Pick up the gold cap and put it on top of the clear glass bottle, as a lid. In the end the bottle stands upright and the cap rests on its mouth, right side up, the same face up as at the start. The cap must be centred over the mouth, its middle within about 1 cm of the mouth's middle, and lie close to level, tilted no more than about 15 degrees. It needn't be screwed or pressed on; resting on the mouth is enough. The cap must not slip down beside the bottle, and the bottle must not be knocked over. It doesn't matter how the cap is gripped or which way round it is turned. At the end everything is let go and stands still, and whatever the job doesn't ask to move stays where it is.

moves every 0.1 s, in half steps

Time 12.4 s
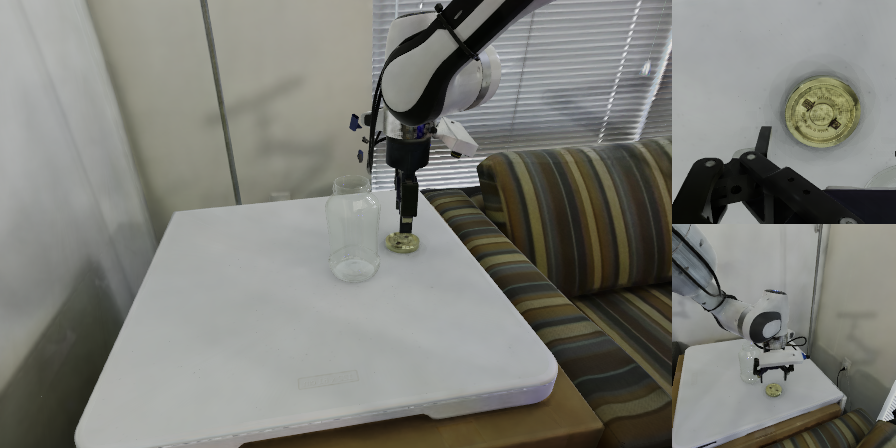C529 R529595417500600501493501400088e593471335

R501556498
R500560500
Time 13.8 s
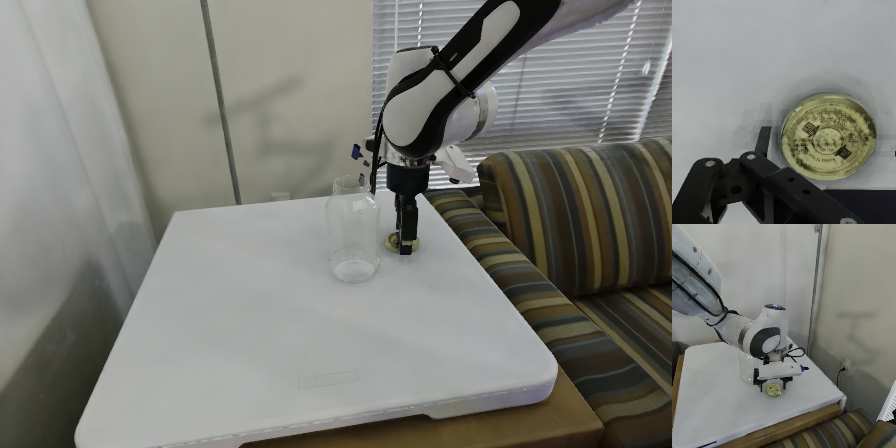C529 R529606416500600501493501400088e592479336

hold
hold
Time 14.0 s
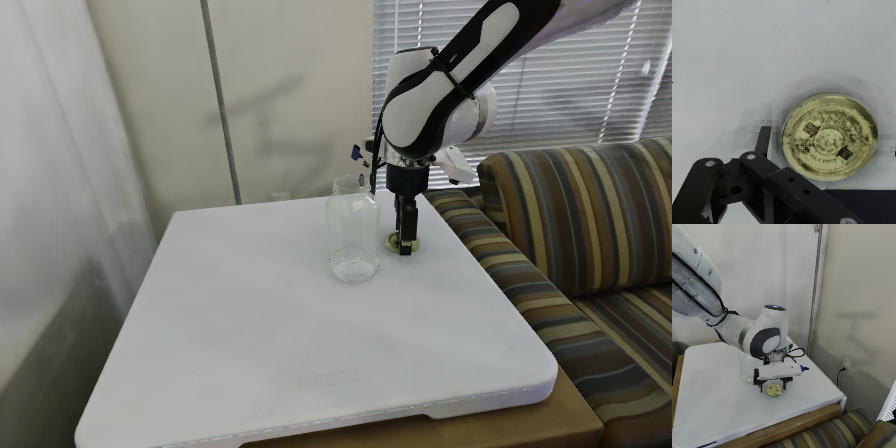C529 R529606417500600501493501400088e592479337

hold
hold
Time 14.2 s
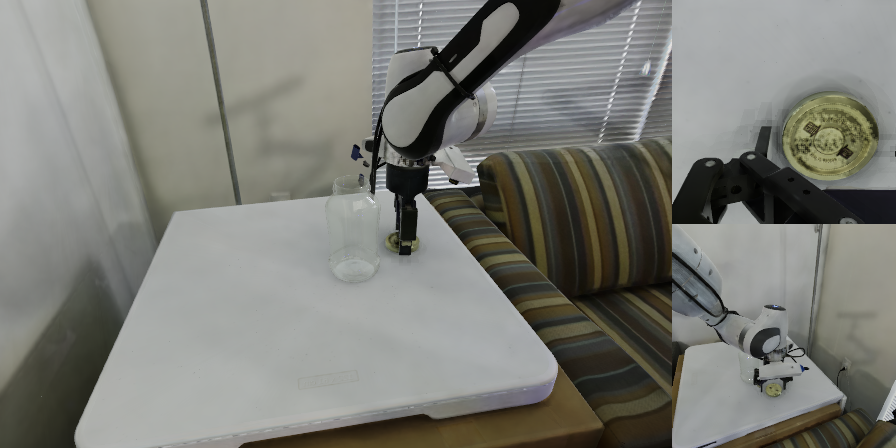C529 R529606417500600501493501400088e592479337

R501498498500500500460
R501498498500500500460
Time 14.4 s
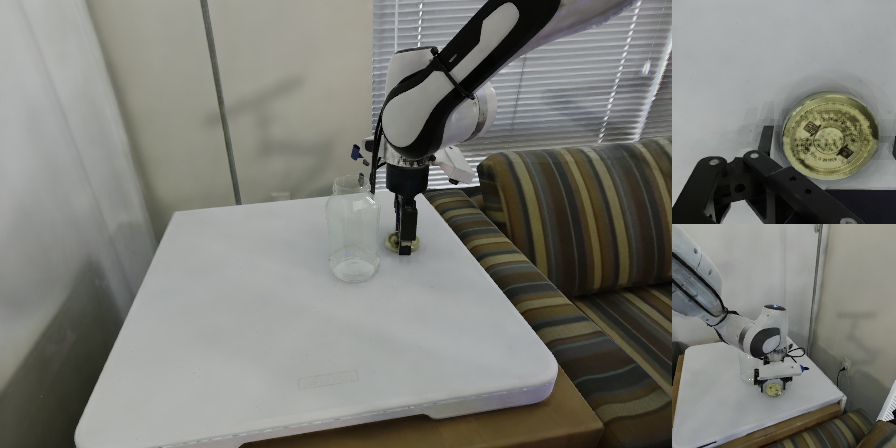C529 R529606417500600501493501400080e592479337

R501498498500500500460
R501498498500500500460
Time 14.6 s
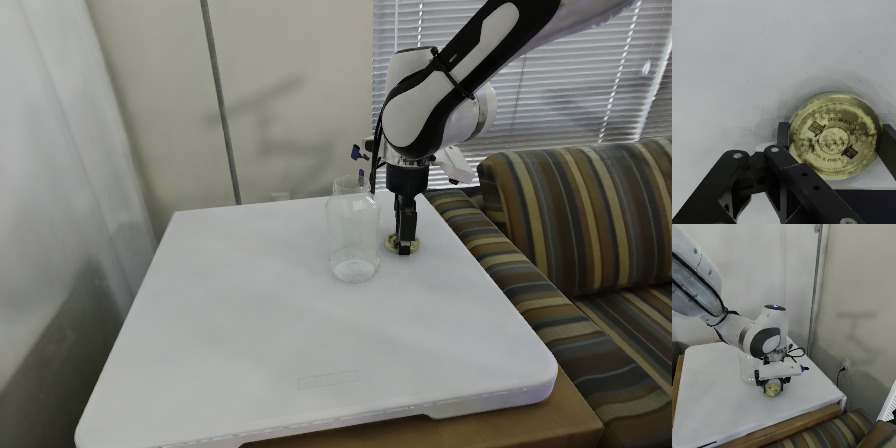C529 R529606417500600501493501400065e592479337

R501498498500500500460
R501500498500500500460
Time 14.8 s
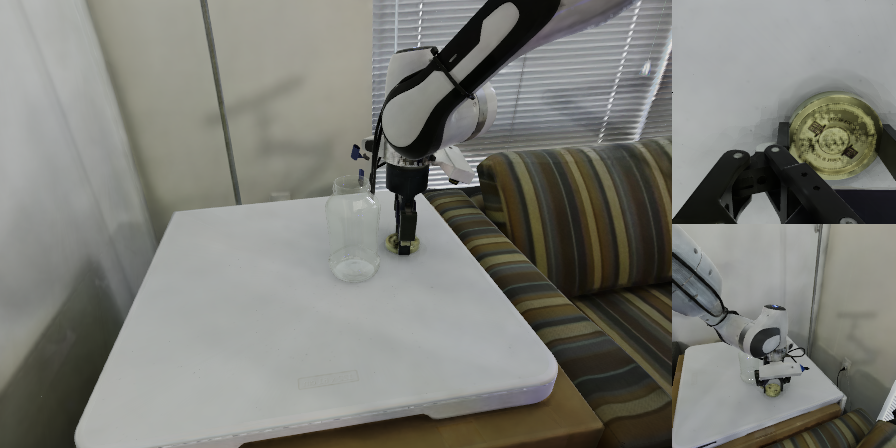C529 R529606417500600501493501400065e592479337

R501500498500500500460
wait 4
R504484501
R507470502
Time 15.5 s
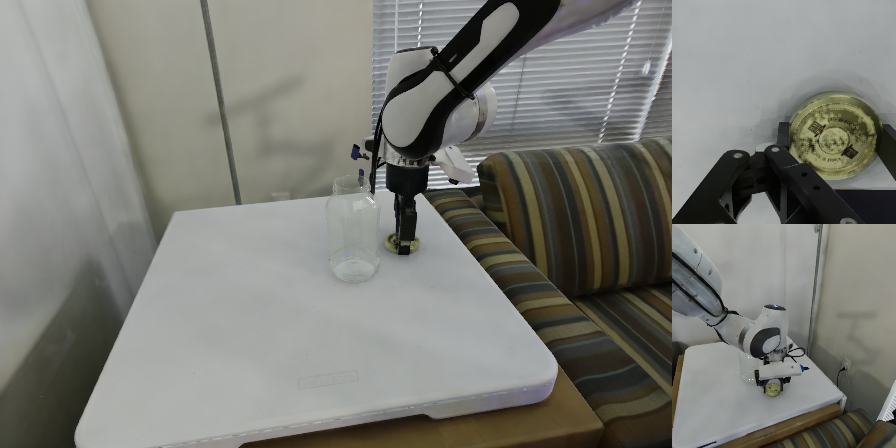C529 R529606417500600501493501400065e592479337

R512436505
R517404508
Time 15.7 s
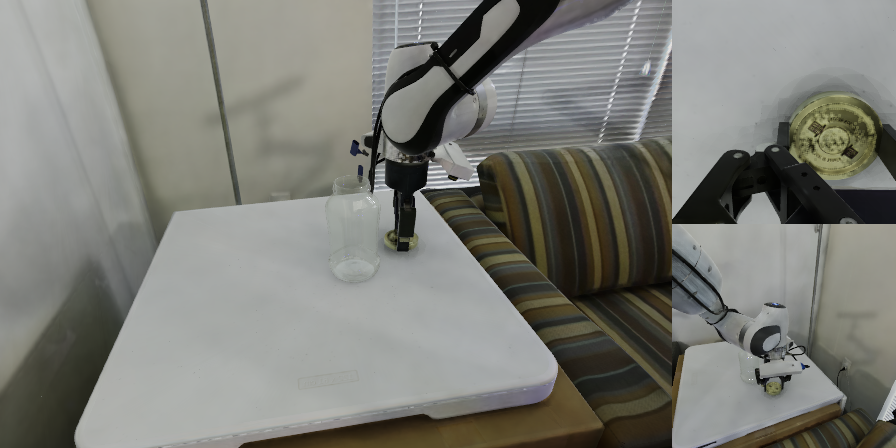C529 R528603418499600502493502400065e592477336

R520364505
R524336497
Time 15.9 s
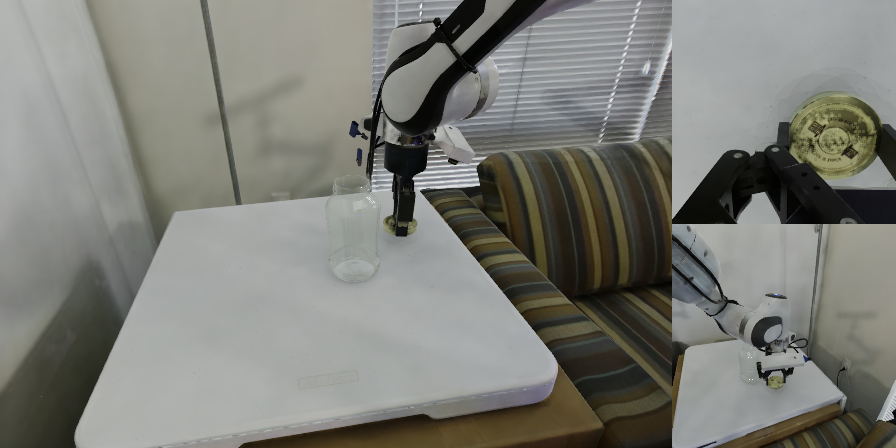C529 R528595420498600504493504400065e593472335

R518322482493500496490
R508318471493500496490
